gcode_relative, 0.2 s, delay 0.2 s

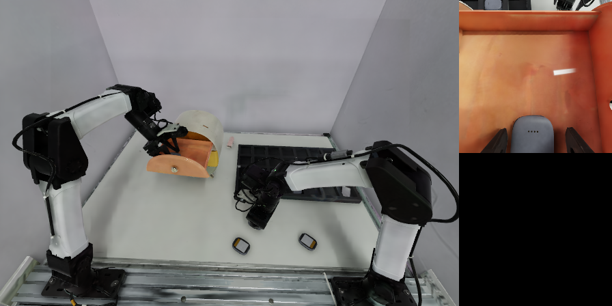R 213 -102 34, 10 12 -99, -85 52 -2, 66. L 354 207 199, -9 -57 -82, -99 12 3, 58. Camera -174 2 672, 75 1 -66, 2 -100 2

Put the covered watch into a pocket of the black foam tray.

T1 G91 G1 X-0.2 Y0.1 Z-5.8 A0.0 B0.0 C0.0 S66.7
T2 G91 G1 X-0.4 Y-1.3 Z-2.0 A0.0 B0.0 C0.0 S58.2
